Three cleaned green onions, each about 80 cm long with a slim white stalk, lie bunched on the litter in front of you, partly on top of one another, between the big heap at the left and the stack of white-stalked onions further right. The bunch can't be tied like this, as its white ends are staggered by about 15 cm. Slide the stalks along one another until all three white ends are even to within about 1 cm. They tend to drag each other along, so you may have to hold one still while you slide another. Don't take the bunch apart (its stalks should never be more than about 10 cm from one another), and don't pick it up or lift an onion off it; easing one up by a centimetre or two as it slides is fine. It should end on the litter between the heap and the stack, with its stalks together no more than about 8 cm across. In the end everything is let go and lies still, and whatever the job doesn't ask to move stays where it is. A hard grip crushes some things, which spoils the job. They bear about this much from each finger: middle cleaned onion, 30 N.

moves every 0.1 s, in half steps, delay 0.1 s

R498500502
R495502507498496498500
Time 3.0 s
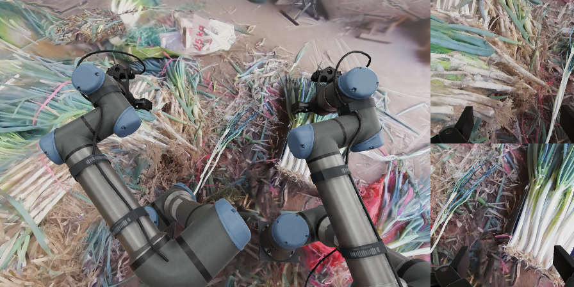C557 R581660387500588548600501498088 L423662394503587548600499495088

R490506515498490496500
R485510524495482492500
R479512532495476491500
R474516541493472489500
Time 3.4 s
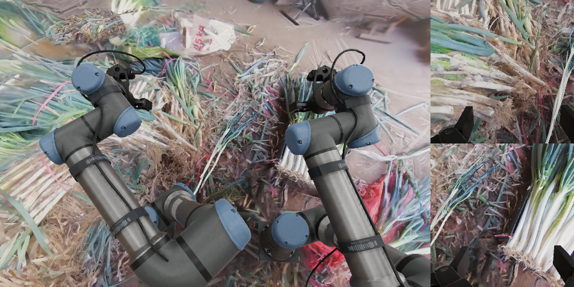C557 R580662390499589546600498505088 L423662394503587548600499495088

R467520548492468487500
R462524555492462485500
R458530559492458485500
R455536563490452485500
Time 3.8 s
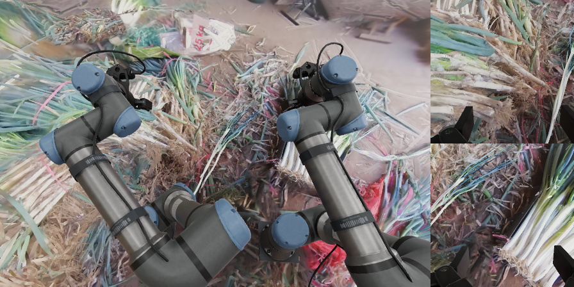C557 R573667400498591540595490529088 L423662394503587548600499495088

R451542568488450483500
R447548570488446483500
R444556573490444483500
R440562573490440485500
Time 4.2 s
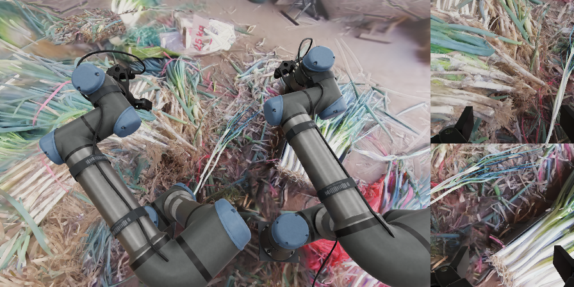C557 R565674411496594533582484556088 L423662394503587548600499495088

R436568574488438485500
R436576574488436485500
R434584572489434487500
R433590570489432489500
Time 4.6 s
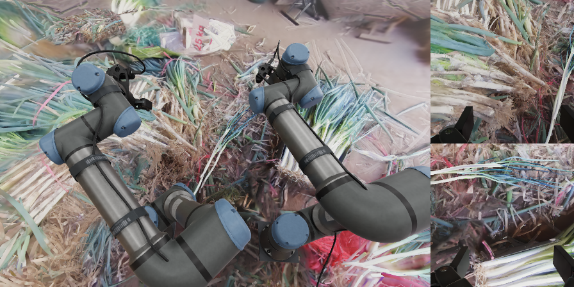C557 R554687423493597524552483584088 L423662394503587548600499495088

R431594566487432489500
R432600562489432491500
R432606558489434493500
R435610552489434495500
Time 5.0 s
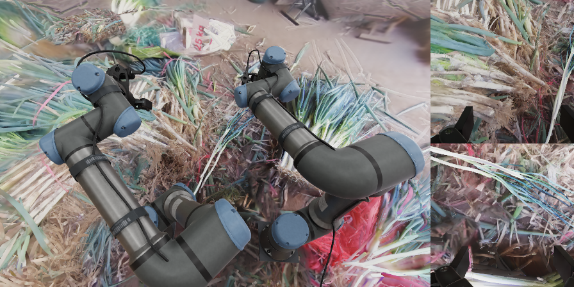C557 R541707436491599512506489599088 L423662394503587548600499495088

R435612548489434495500
R438612541490436497500
R440614535490438499500
R443614529490440501500
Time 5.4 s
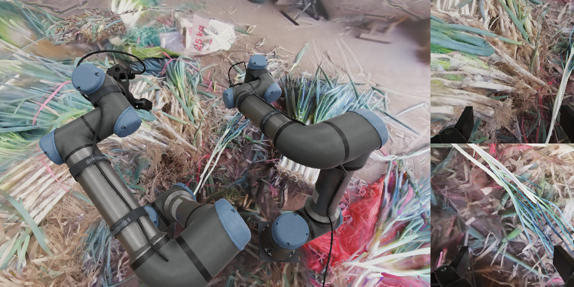C557 R530727444491600501467496594088 L423662394503587548600499495088

R446612524490442503500
R450608520492446503500
R455604515492450503500
R459598511492454505500
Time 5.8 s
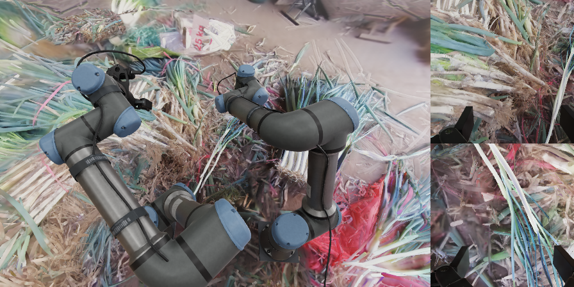C557 R522745447490599493440500580088 L423662394503587548600499495088

R465592508492458505500
R468582506494462505500
R472572503496466504500
R476560501496472504500
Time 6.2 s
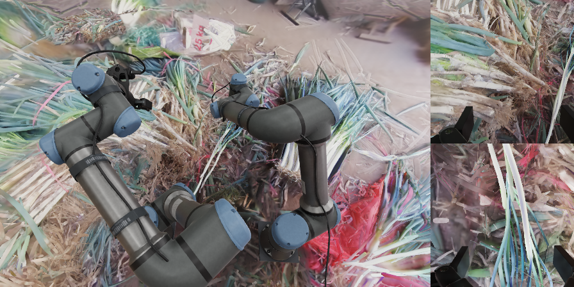C557 R515763448490598486419501559088 L423662394503587548600499495088

R482550500496478504500
R486536500496484502500
R492522501498490502500
R494510501
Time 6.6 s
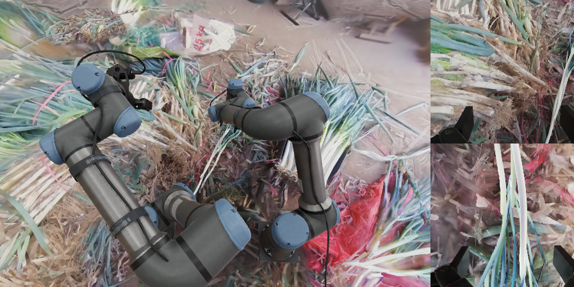C557 R513770448490598483413500550088 L423662394503587548600499495088

R498504500
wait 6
L500506502500502500500
L503522506496510502500
L505550511493520507500
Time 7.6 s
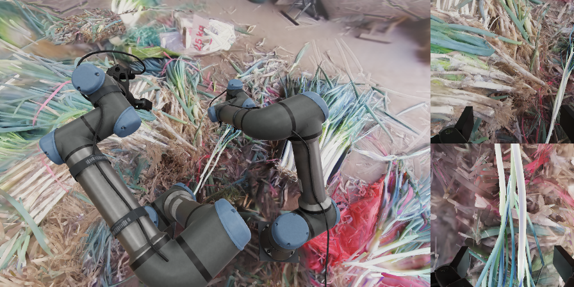C557 R513770448490598483413500549088 L423663394504588548600499494088

L508578515489532509500
L514604517485542512500
L522624516483552514500
L533644510482560516500
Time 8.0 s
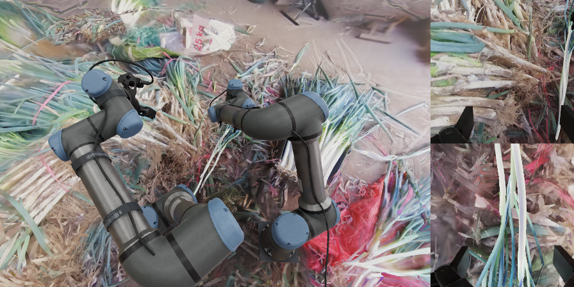C557 R513770448490598483413500549088 L425677397508591541596504474088

L542658501482568516500
L553670490480574516500
L562678477478580517500
L568682460477582515500
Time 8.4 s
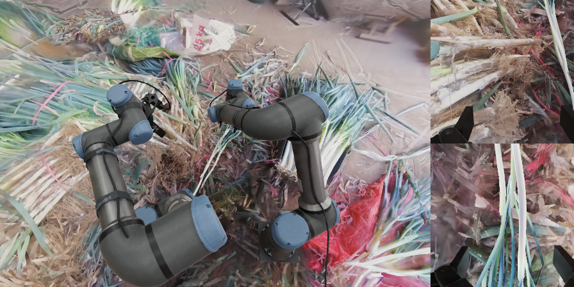C557 R513770448490598483413500549088 L433706397512596525576507435088

L572680444477586513500
L572672427479586510500
L571660414479586510500
L563648400479584508500
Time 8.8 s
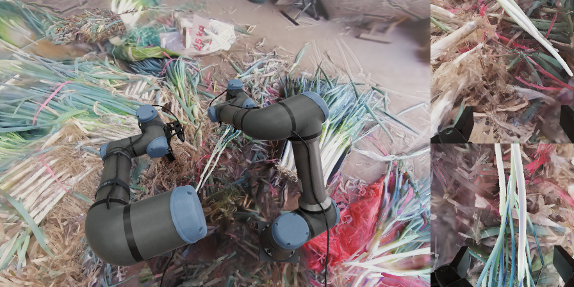C557 R513770448490598483413500549088 L447741384512599502525499403088

L556632393479580506500
L546614392480574504500
L537596395482566504500
L528578404484558502500
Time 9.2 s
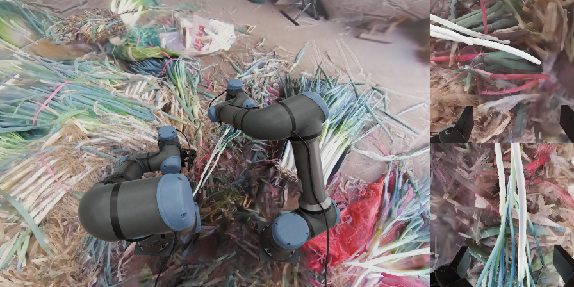C557 R513770448490598483413500549088 L455761368506599487483488402088

L519560417488548501500
L511540438490536501500
L506524461494522501500
L502510484496510500500
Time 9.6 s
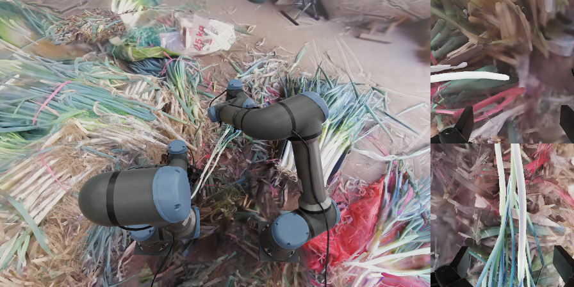C557 R513770448490598483413500549088 L459771354500598479456481412088

L502504496
hold
hold
hold
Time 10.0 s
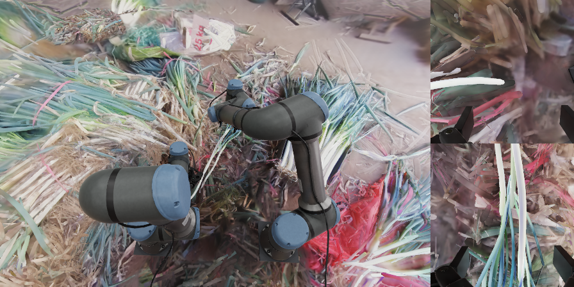C557 R513770448490598483413500549088 L459772352500597477454480414088

hold
R494504503500500500460 L500506498502500500460
R488510503500500500460 L501514492502500500460
R481516506500500500460 L502524486502500500460
R479518506500500500460 L502528484500500500460
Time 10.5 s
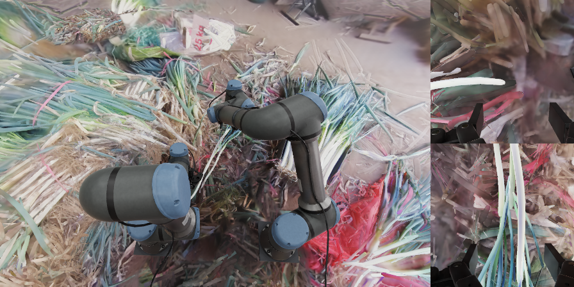C557 R511772448490598482413500549057 L459774351499598479454481413054

R485512506500500500466 L501520488500500500460
R486514504500500500475 L501520488500500500460
R486518504500500500486 L501524488502500500472
R488516503 L501522488500500500487
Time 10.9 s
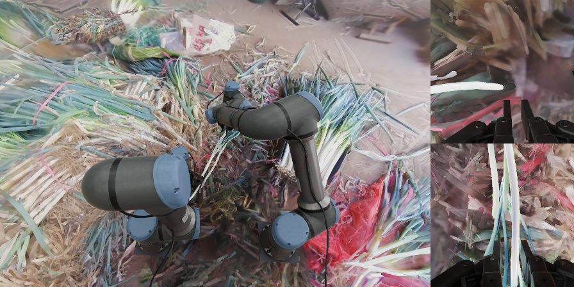C557 R509775449490598482413500549023 L459777350499598479454481413009

R491516505 L501522488
R492518505 L501522490
R492518505 L501520490
R496516502 L501518492502498500500
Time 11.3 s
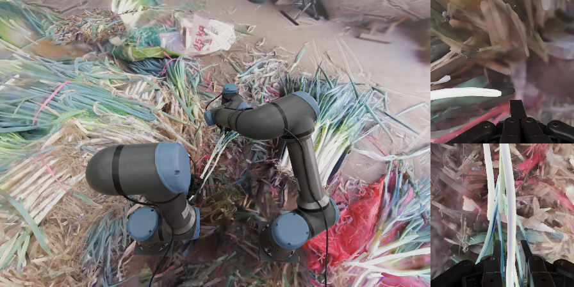C557 R507778449490598482413500549023 L459782348499598479454481413001

R496516502 L501518492
R496518502 L503522490
R498518500 L501520492
R498518500 L501520494
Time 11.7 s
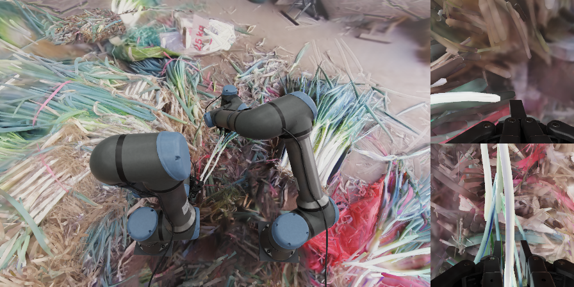C557 R507782449490598482413500549023 L459785347499598480455482413001

R498518500 L501518494
R498516500 L501516494
R500512500 L501514494
R500512500 L501514494502500500500
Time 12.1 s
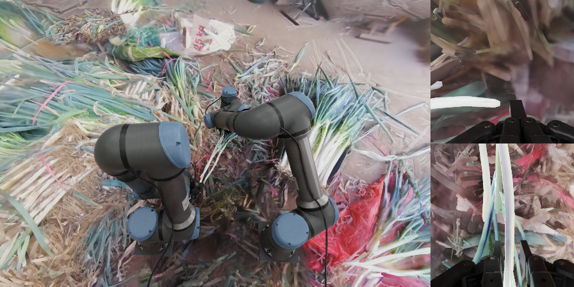C557 R506785449490598482413500549023 L460788346499598480455482413001

R500510500 L502512496
R500510500 L502510496
R500508500 L502510496
R500510500 L500510496
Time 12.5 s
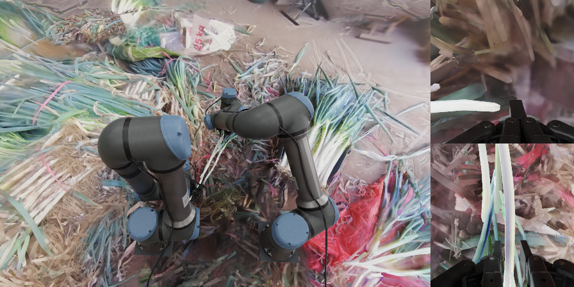C557 R506786449490598482413500549023 L460790346499598482455483412001

R500508500 L502508496
R500506500 L500506498
R500504500 L502506498
R500506500 L500506498
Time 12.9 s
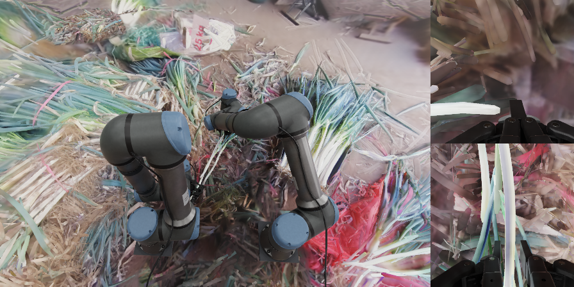C557 R506787449490598482413500549023 L460791346499598481455483412001

R500506500 L500506498
R500506500 L500506498
R500504500 L500506496
R500506500 L502506496
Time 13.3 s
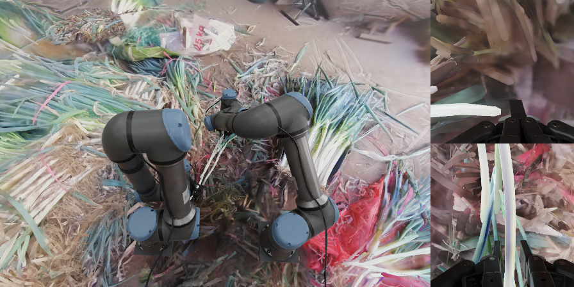C557 R506788449490598482413500549023 L460792346499598482455483412001

R500506500 L502506496
R500504500 L502504498
R500504500 L500504498
L500504498
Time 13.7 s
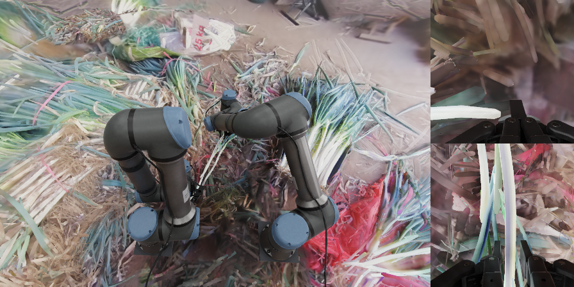C557 R506789449490598482413500549023 L460793346499598481455483412001

R500506500 L500506498
R500504500 L500504498
L500504498
hold
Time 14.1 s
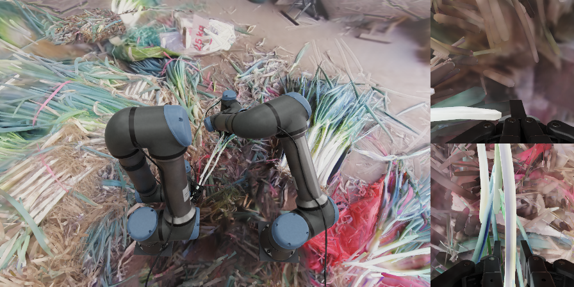C557 R506790449490598482413500549023 L460794346499598481455483412001

hold
hold
hold
R500500500500500498478 L502500500502500500500
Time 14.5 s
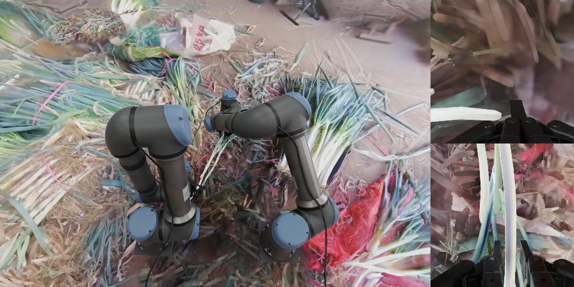C557 R506790449490598482413500549023 L460794346499598481455483412001

R500500500500500498478 L502500502
R500500500500500500478 L504500504
R500500502500500500488 L503500506
R500494502500500500488 L503498508502500498500
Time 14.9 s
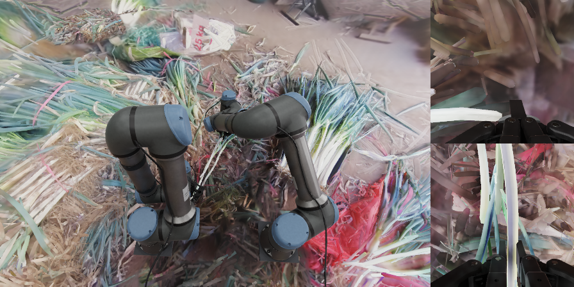C557 R506790449491598482413501549012 L460794346500598482455484412001

R502490502500500500488 L503498508
R502486500 L503498508
R500484500 L503500506
R500488496 L506500513504500500500
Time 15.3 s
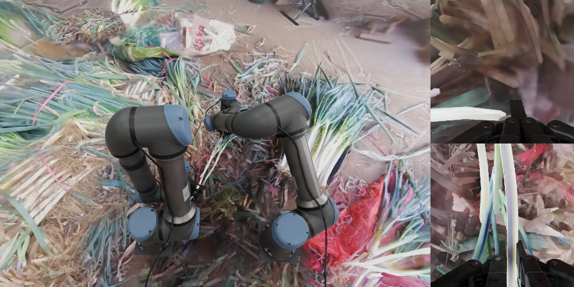C557 R506789449490598482413501549012 L460794347500599483455485412001

R497492492 L510500517506502499500
R497496492 L508500515506502499500
R500500500 L500500500500500500500
R500500500 L500500500
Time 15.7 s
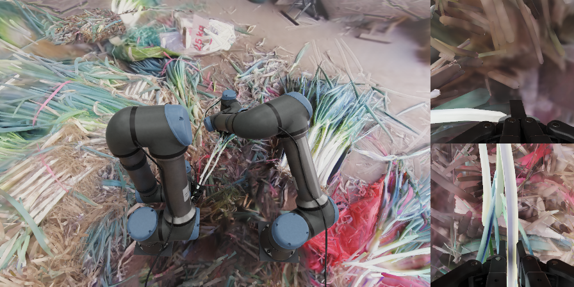C557 R506788448490598482413501549012 L461794347500599483454485412000

L491490491
L493490495
L495490494
hold
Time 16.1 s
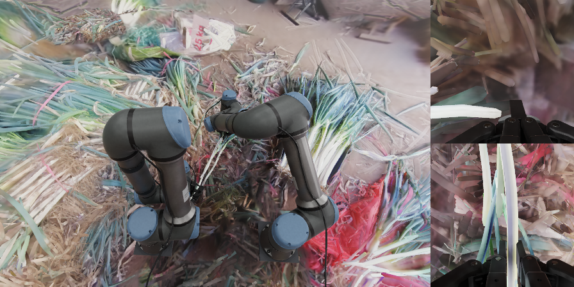C557 R506789448490598482413501549012 L460793346501599483455485412001

hold
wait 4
L500500502503502508500
L502500502506504515500
R500500498 L504500502511506523500
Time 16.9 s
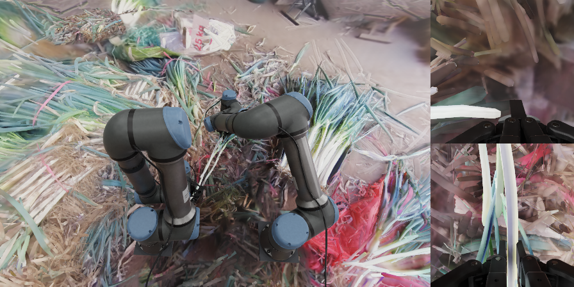C557 R506788448490598482413500549012 L460793346498599484454485412001

L504500502511504523500
R500500498 L502500502511504523500
R500498498 L502500504508504521500
L502500504506504513500
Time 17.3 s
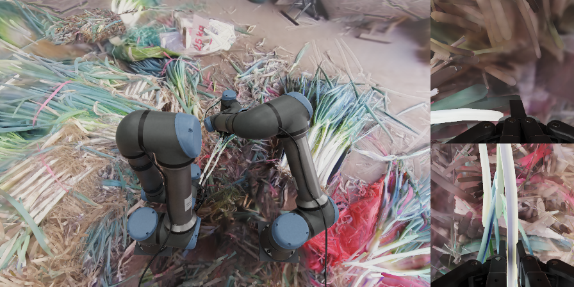C557 R506788448490598482413500549012 L461793346483598491454484413001

L502500504503502506500
R500500498 L502500502
L502500504
R498500498 L502500504
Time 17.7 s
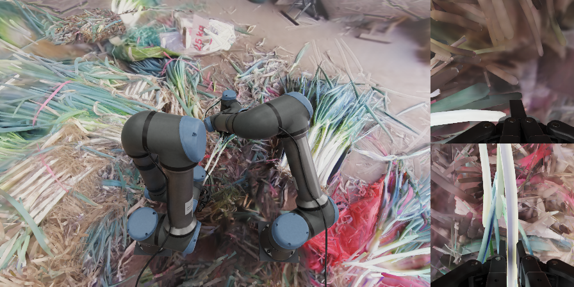C557 R506788448490598482413500549012 L461793347479598493454484413001

L502500504
R498498498 L502500504
L502500504
L500500504
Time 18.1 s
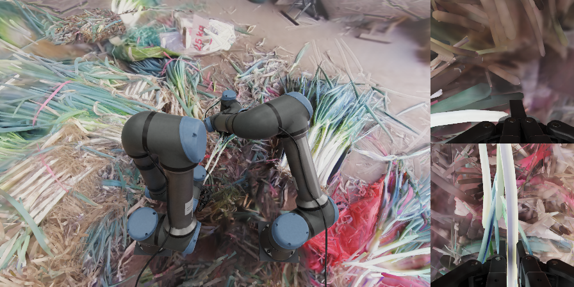C557 R506788447490598482413500549012 L461793347479598493454484413001

R500500498 L502500504
L503500506
L503500508
R500500498 L503500508
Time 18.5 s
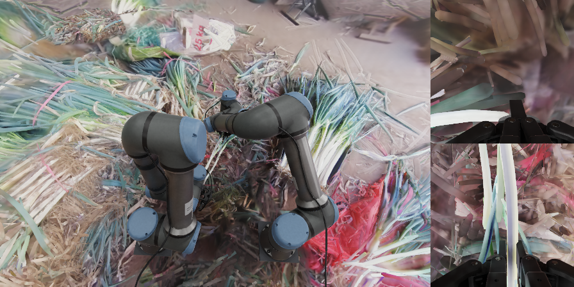C557 R506788447490598482413500549012 L462793348479597493454483413001

L503500506
L503500506
L502500504
L503500506
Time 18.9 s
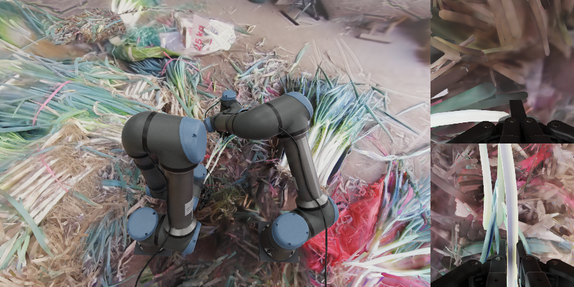C557 R506788447490598482413500549012 L462793349479597493454483413001

R500500498 L502500504
L503500506
L502500504
R500498500 L503502506
